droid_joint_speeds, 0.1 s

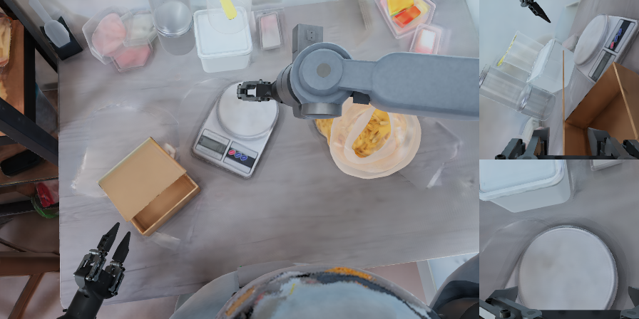R joints -151 -44 110 115 155 -6 64, 464 -72 130, 33 19 -92, -11 -96 -24, 103. L joints 138 -73 -59 -129 44 -38 -6, 223 245 133, 87 -43 -26, -40 -28 -87, 37. Camera 107 31 929, 28 -4 -96, -14 -99 0

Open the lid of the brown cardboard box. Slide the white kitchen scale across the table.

[-0.08, -0.88, -0.13, -1.04, 0.15, 0.11, 0.43, 0.00, 0.05, 0.41, 0.19, -0.02, -0.06, 0.38, -0.18, 0.64]
